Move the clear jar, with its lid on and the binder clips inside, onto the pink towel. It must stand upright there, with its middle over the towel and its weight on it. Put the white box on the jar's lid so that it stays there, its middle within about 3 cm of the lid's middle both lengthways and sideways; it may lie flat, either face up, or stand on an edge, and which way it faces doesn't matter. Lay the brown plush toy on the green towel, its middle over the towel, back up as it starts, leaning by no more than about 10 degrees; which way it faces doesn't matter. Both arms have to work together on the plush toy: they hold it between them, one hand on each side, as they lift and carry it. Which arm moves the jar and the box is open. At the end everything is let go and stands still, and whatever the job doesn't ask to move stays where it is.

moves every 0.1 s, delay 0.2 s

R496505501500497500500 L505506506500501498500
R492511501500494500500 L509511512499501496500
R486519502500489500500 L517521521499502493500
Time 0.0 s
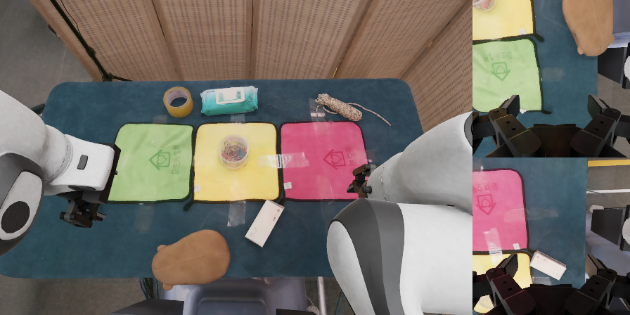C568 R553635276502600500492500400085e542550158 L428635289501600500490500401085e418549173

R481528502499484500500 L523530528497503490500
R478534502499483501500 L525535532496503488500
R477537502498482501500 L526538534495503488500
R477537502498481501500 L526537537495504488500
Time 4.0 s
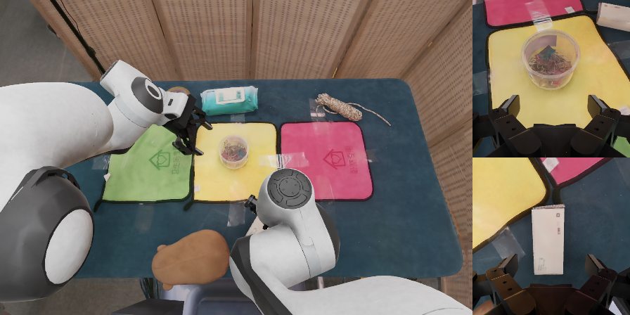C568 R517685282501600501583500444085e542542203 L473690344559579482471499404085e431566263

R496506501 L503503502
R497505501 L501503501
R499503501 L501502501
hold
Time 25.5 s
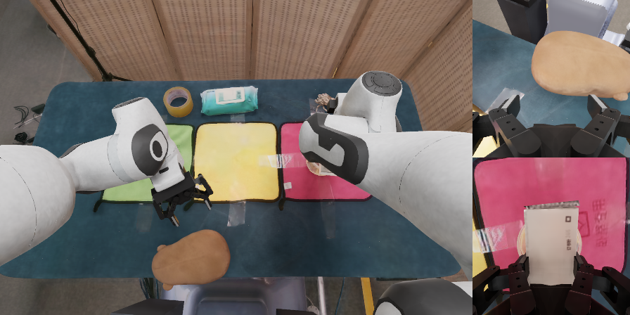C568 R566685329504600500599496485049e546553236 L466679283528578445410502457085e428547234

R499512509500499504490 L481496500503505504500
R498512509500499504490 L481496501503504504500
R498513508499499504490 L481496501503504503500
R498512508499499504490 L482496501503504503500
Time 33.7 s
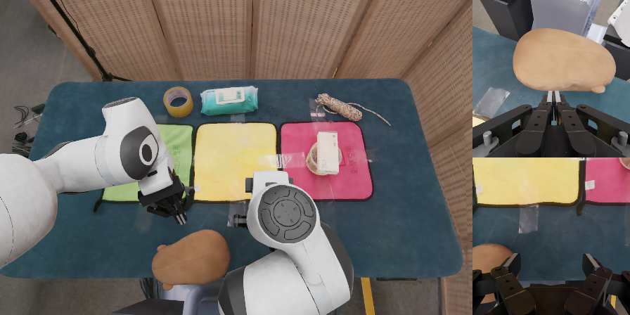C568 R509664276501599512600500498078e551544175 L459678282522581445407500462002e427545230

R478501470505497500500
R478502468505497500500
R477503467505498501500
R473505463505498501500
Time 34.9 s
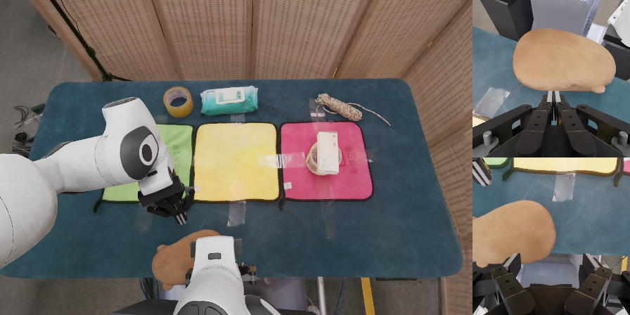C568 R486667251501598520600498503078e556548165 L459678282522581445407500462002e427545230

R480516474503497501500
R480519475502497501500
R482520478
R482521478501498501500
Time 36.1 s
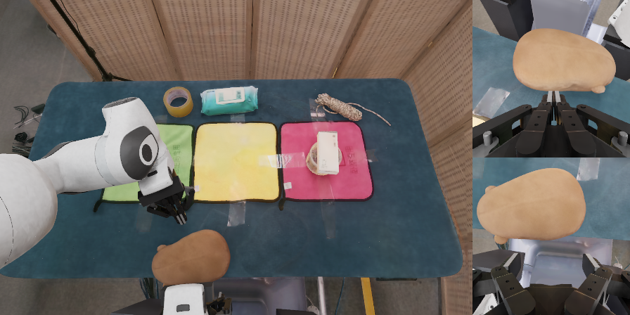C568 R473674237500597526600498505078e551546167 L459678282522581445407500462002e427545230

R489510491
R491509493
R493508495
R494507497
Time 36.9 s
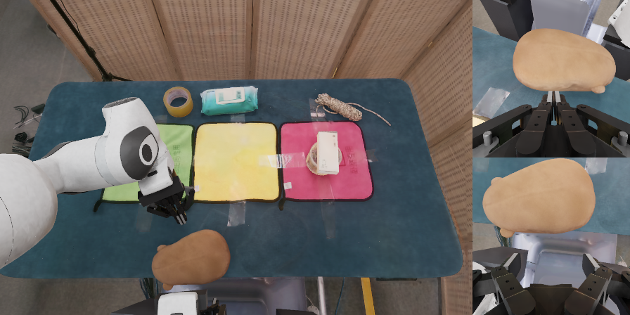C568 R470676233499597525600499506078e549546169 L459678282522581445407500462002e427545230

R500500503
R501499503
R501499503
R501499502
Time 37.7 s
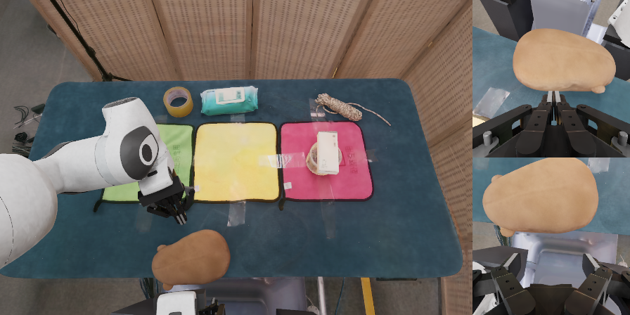C568 R470677233499597525600499507078e547545171 L459678282522581445407500462002e427545230

R500515501501500500460 L501518499501501500499
R500529501500501499460 L501532499
R501541500499501499460 L501544499
R501549500497502499460 L502551497501502499499
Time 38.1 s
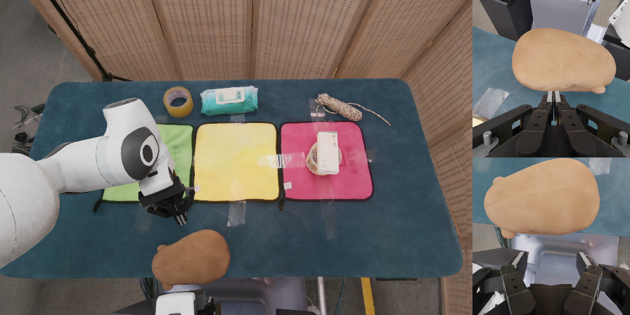C568 R469679234499596528600499507049e543545172 L459680282522580445407499462002e427546233

R500552499496502500463 L503552495501503499499
R498542503495502500476 L505540490
R495530508495502501490e462502547 L507527486
R492516515496502501500 L508514483502500498499
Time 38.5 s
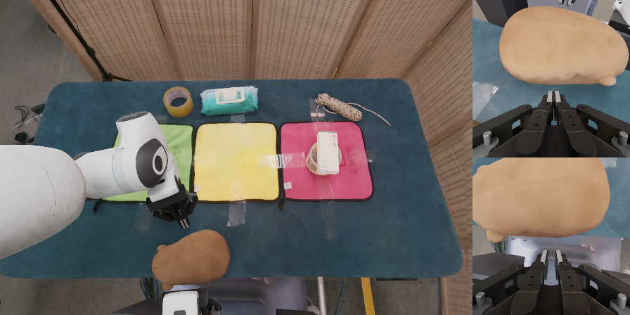C568 R470692235501596529600497506001e530544181 L458694280519580444407497464002e429550240

R493508520497501500500 L509505480503499497499
R495503522 L509501478503499497499
R497501522 L508499476504499497499
R500500520 L507497475504499498499
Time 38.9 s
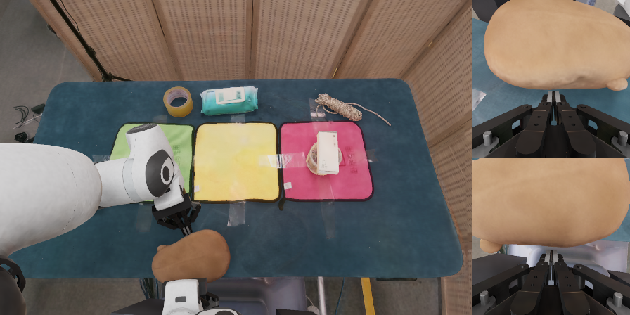C568 R467696240499596526600500505001e522545191 L459699275519579442406497465002e430551244

R502500521 L506496473504499498499
R503499520 L506494474503499498499
R504498520 L506494474
R505491520502499498499 L506490474
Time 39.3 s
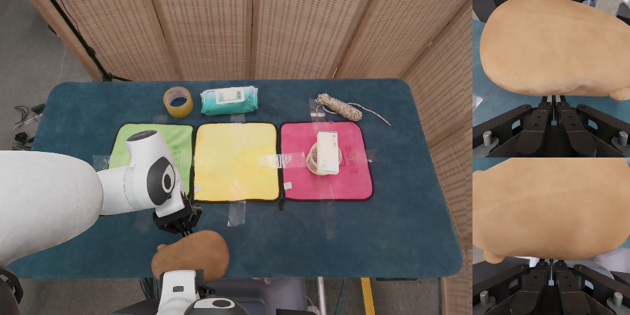C568 R465697242499597524600500504001e521545195 L459699274519581445406498465002e430551242

R505484521503499498499 L506486474499500497499
R505469518503500497499 L506473474498500497499
R505457513503501497499 L506461472498500497499
R504448509503500497499e542496437 L505451471497500497499
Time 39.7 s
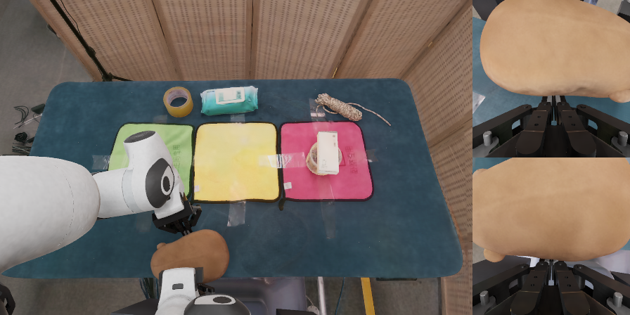C568 R465694243498597524600501505001e524544196 L460698275519583447406499465002e429549239

R502438507503500498499e549499426 L504444470497500498499
R501441509505499500499e544500429 L502457471
R498446511507499502499e539501437 L500472473
R498457511508498503499 L498486473
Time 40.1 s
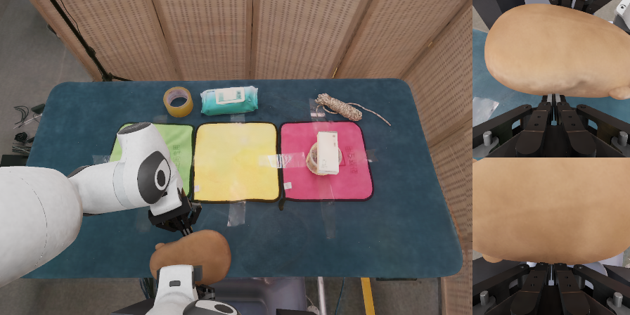C568 R466689242503598519600496504001e530543191 L461686274521582446406501465002e428546231

R501470512506499502499 L498495473497499500499
R506481513504500501499 L498498473496500500499
R508487513 L498498474496500500499
R508488513 L499498475496500500499
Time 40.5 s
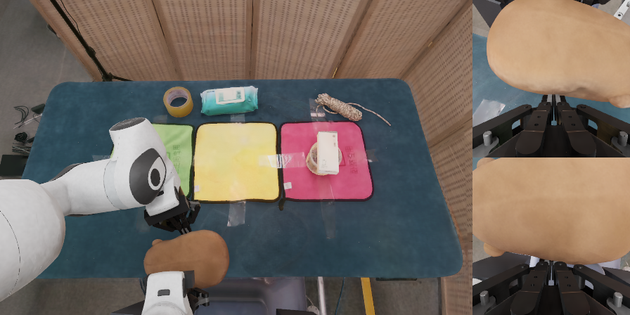C568 R464681241501597525600497506001e535543181 L461683274521583448406501465002e427544226

R508488513 L499498475496500500499
R507488523501498501499 L494498482496498500499
R506488532501496501499 L489498490496495500499
R501487545501493501499 L482497502496492500499
R494488556502491502499 L478497512496490500499
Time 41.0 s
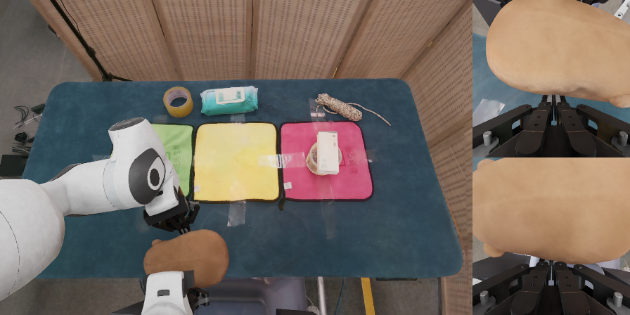C568 R464681242501597524600497506001e535543181 L461683274522583448407501464002e427544226

R489489558501490502499 L479498515496491500499
R484491560500490502499 L480499517494491500499
R480493560499489502499 L482501518493491499499
R478493557499489502499 L485501517493491499499
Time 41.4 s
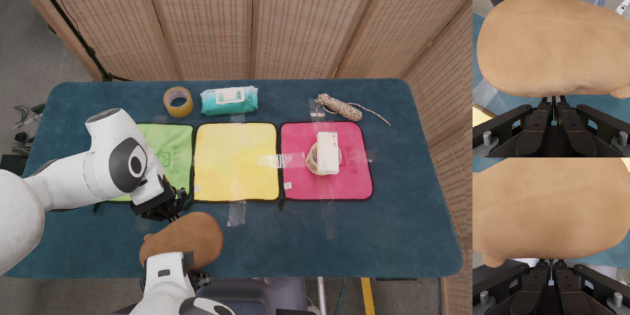C568 R464679254499596526599496515001e533543187 L452681284527584453412502453002e425545229

R476493559499488502499 L485501518493491499499
R475493560499487503499 L485501520493491499499
R476493559499488503499 L487500518493491498499
R475493560500488503499 L487499520493491498499
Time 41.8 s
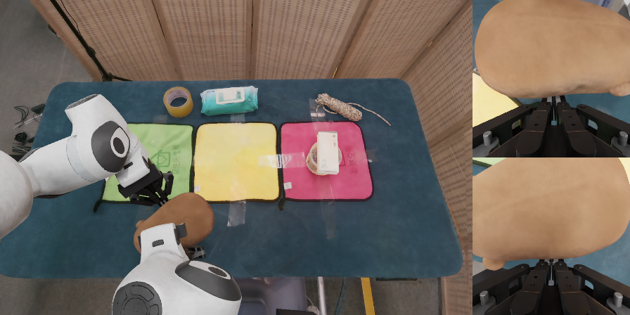C568 R460679266497597525597496525001e530543200 L445682295532584456417502444002e423547235

R474493561500487502499 L487499521493491497499
R474493559500487502499 L489498520494491497499
R474493560500487502499 L490498521494490497499
R473493561500487501499 L491498522494490496499
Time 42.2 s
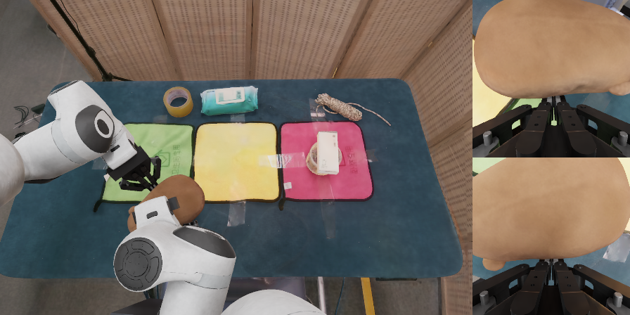C568 R455679279493597524593498536001e530545214 L437682306536584459423501436002e421550241

R474493559501488501499 L493498521494490496499
R473494560501487501499 L494497523495489495499
R471494560501487501499 L495497525495489494499
R471494558501487501499 L497496524495489494499
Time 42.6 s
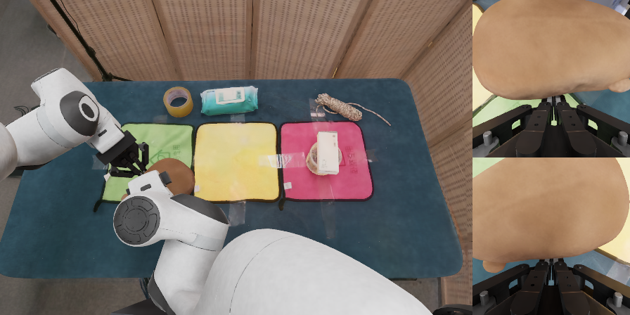C568 R451679292491597523589498545001e531549225 L429682316538584463430500428002e418553247

R469495559501487502499 L497496526495489494499
R468496559501486502499 L497497528496489494499
R468496557501486502499 L499497527496489494499
R467504555501487502499 L500505527496490494499
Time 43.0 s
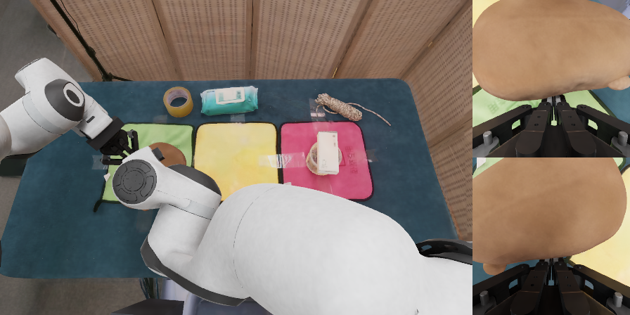C568 R447679306489597521584498554001e531555236 L421682327543584467439500421002e416557253

R466512552501487502499 L501512526496490494499
R469514542501489502499 L506513520497492494499
R471524531501491502499 L511523513497495494499
R472530522502492502499 L515529508497496494499
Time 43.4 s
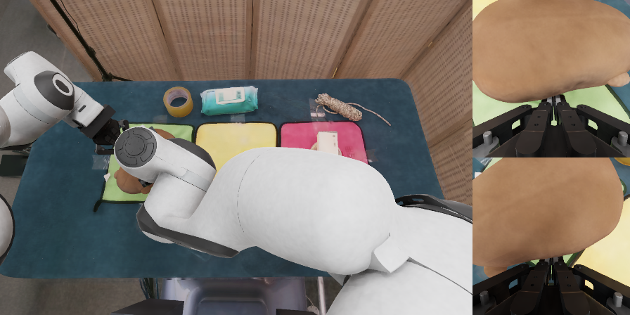C568 R444682319487597520579498562001e531562246 L415686336546584471447499415002e413562260

R473523514502493502499 L518522504498497494499
R473520509502494503499 L520522503499498495499
R473516507503495503499 L521519502500499495499
R474508507504496503499 L522510502501500495499
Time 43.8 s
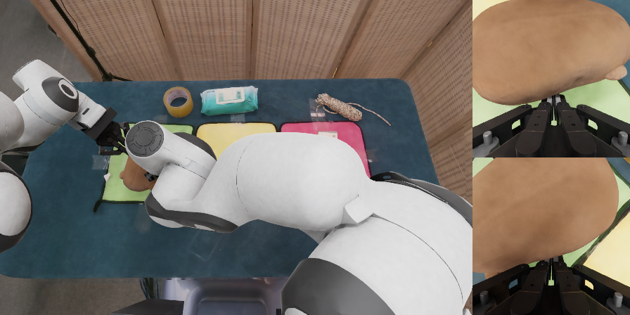C568 R444692323487598517577499564001e530569253 L413695337547583470450497414002e412568265

R478504504504496503499 L518504507501500495499
R482500502503497503499 L514499510501500494499
R486499500503498503499 L512497513501500494499
R489500497503498502499 L510497513501500494499
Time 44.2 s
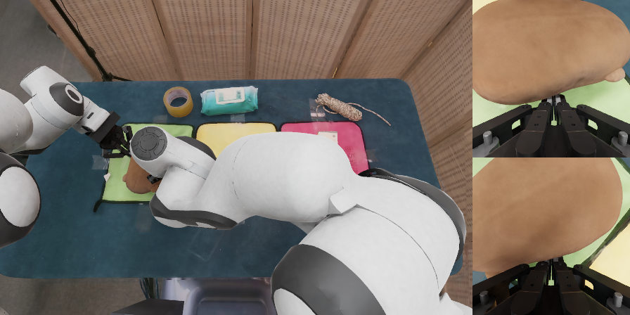C568 R443696323486597518575498566001e528571255 L413698338547583470450497413002e411571268

R492501495502498502499 L508498513501500495499
R495502493502498501499 L506498513502500495499
R497503492 L504498514502500496499
R500503491 L502498515502499496499
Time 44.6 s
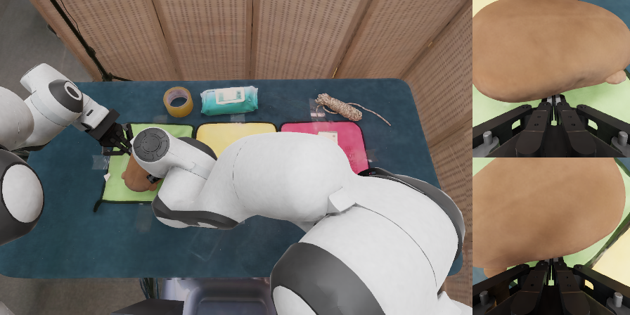C568 R443696324484597519575499566001e528571255 L413698339548582469450496414002e411572269

R500502491 L502498515502499496499
R500501491 L502498513503499496499
R499500492 L503498511503499497499
R499499493 L505497510503499497499
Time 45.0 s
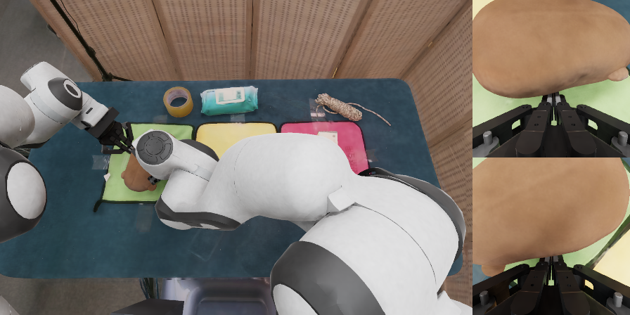C568 R443697323483597519575500566001e529572255 L412699341549581468449496414002e410574270

R499498494 L506497509503499497499
R499498494 L506497509503499497499
R499498495 L504497508502500497499
R500497496 L502499505
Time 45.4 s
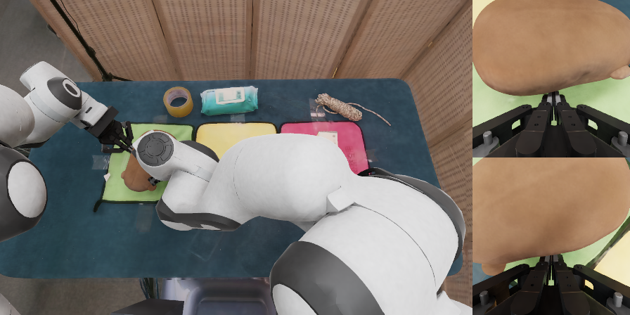C568 R443698322483597519575500566001e528572255 L413698342550581470450498413002e410574270

R502495498 L501500503
R503495499
R503495500
R503497500
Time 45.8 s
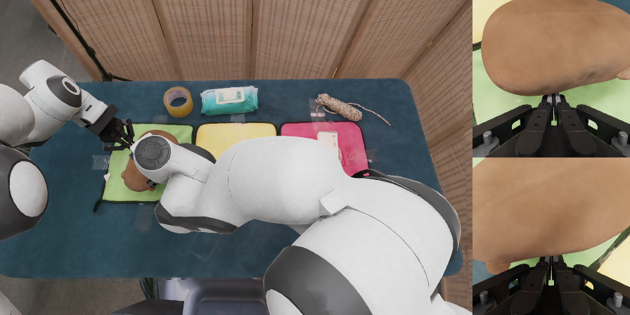C568 R442698321484597520574499567001e527571255 L413698343551581470450500413002e410575270

hold
hold
R499502499
R499502500
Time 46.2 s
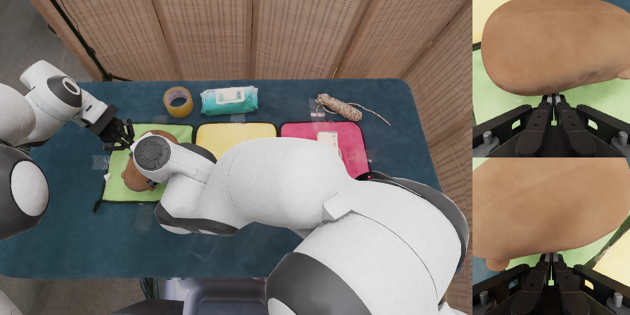C568 R443697321484597521574498567001e527570253 L414698343551580470450500413002e410575271

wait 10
R508497493499500501540 L491495506500500501540
R517493486499500501540 L482491513500500501540
R519476485499500501540 L481475515500500501540
R519458484500500500540 L482463514500500501540
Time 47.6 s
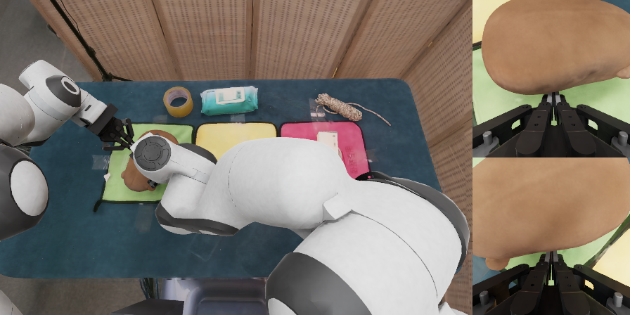C568 R444697321484597520574498567013e528569253 L412697344552580471450500413013e409575271

R516441486501499500540 L486453509499500501540
R515432488501498498540 L491446505499500502540
R515437488501498497537 L493447501498500503538
R516445488501498497525 L494450498498500504527
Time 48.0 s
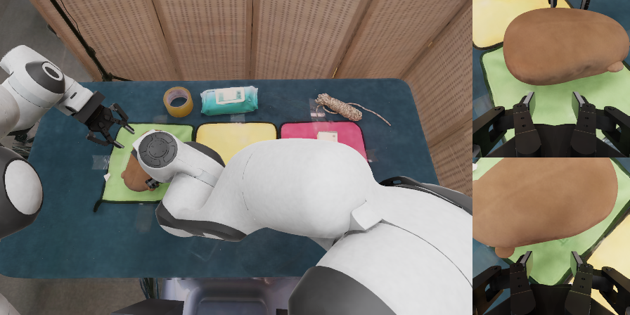C568 R445686319482596519576501566060e532563248 L408685349554579472450503413059e408574269

R514466489501498497513 L495467496498500504515
R513483490501497497500 L496483495498500504500
R511496490500497498500 L497496494498500503500
R509501491499497498500 L497502493497500503500
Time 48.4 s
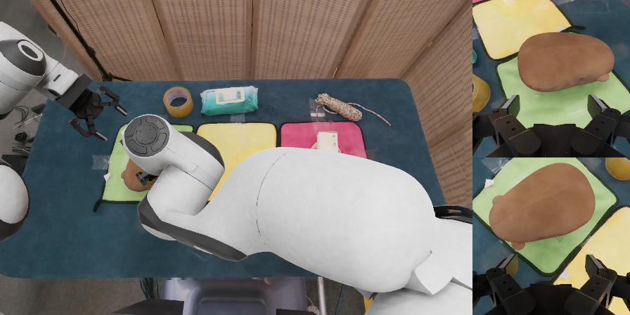C568 R447672318483596521576499565085e535556240 L408673350553580472450503414085e408570266

R508500492 L497503493497500503500
R506498494 L498502495498499503500
R505497495 L500502497
R505496497 L501501498
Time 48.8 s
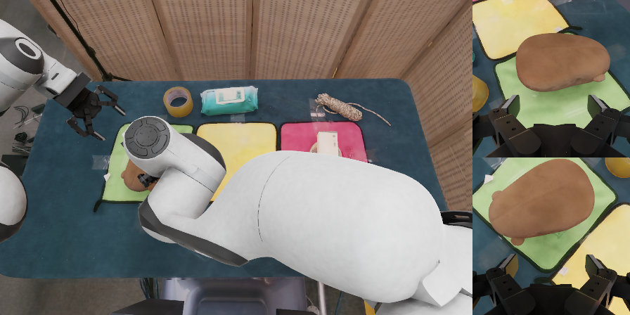C568 R448673317483597520575499567085e535556239 L406673349552580470450500414085e408569266

R504497498 L502500499
R503497498
hold
hold
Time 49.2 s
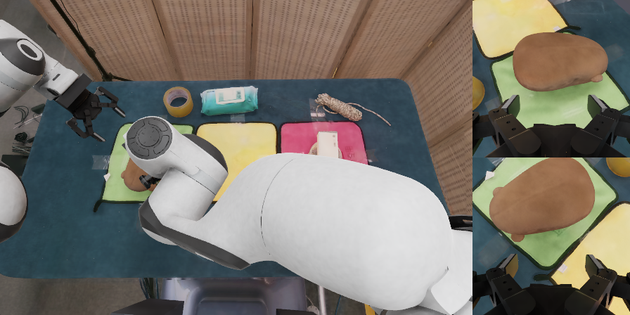C568 R449672316484597520574498567085e535555238 L407673349551580469450499413085e408569266

hold
R499501501 L499498499
R499501501 L499498499
R499501501
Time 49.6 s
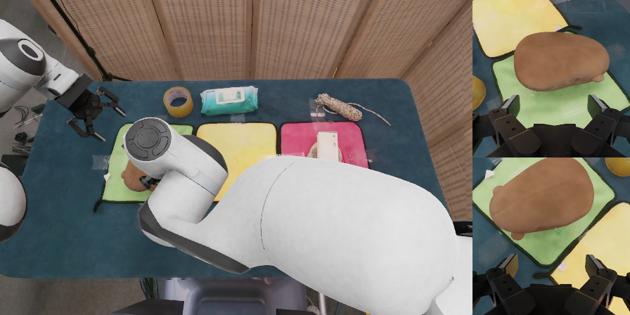C568 R449672316484597520574498567085e535554237 L407673349551581470450500413085e408569266

R499501501
R499501501
R498501501
R498501501
